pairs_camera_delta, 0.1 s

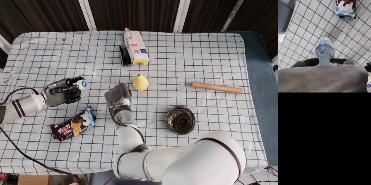R -63 49 702, 1 40 92, -51 -79 35, 25, tips -12 95 117, -26 119 140, -27 81 82, -41 82 70, -57 80 61. L -194 -26 626, 90 -18 -39, 30 -40 87, 29, tips -16 90 118, -4 116 146, 9 80 89, 27 80 84, 43 78 76. Camera 856, -1 -40 -92

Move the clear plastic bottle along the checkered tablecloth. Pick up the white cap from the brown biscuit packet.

R: position x=+0 y=-1 z=-4 rotation rx=-0.1 ry=+0.0 rz=+0.0 grip=+18 thumb thumb_x=+0 thumb_y=+0 thumb_z=+0 index index_x=+0 index_y=+1 index_z=+0 | L: position x=+0 y=+0 z=+0 rotation rx=+0.0 ry=+0.0 rz=+0.0 grip=-29 thumb thumb_x=+0 thumb_y=+0 thumb_z=+0 index index_x=+0 index_y=+0 index_z=+0
